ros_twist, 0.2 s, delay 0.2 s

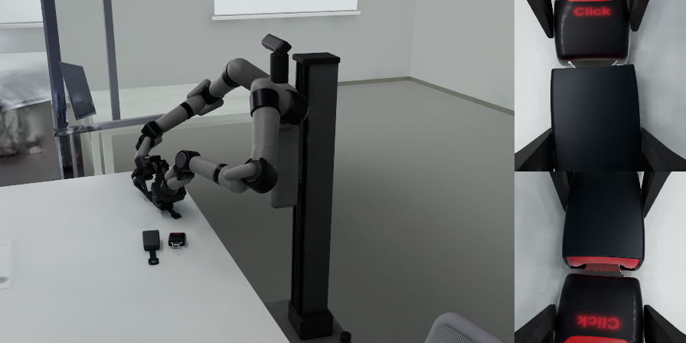R 438 -124 25, -21 63 -75, 95 31 0, 53. L 415 -43 23, 14 -63 -76, -97 -23 1, 49. Base. Camera 613 1872 825, -25 -91 -34, -96 26 0

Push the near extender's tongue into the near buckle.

right_twist: {linear: {x: 0.021, y: -0.052, z: -0.006}, angular: {x: -0.04, y: -0.02, z: -0.04}}
right_gripper: {position: 0.012}
left_twist: {linear: {x: 0.000, y: 0.004, z: -0.009}, angular: {x: 0.00, y: 0.00, z: 0.00}}
left_gripper: {position: 0.005}
cmd_vel: {linear: {x: 0.000, y: 0.000}, angular: {z: 0.00}}
